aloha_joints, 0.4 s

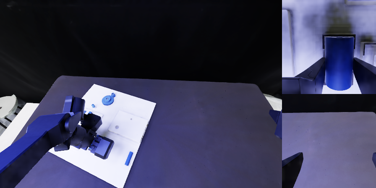R joints 0 70 73 -43 1 1, 354 -253 274, 77 -2 -64, -2 -100 0, 86. L joints 11 98 62 -45 5 28, 321 297 37, 16 -6 -99, -30 -95 0, 28. Camera 178 94 543, 62 6 -78, 8 -100 -2
[0.184, 1.709, 1.080, -0.794, 0.083, 0.485, 0.33, -0.007, 1.217, 1.274, -0.754, 0.015, 0.012, 1.00]

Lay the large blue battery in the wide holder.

[0.175, 1.709, 1.082, -0.797, 0.069, 0.479, 0.50, -0.007, 1.217, 1.274, -0.754, 0.015, 0.012, 1.00]
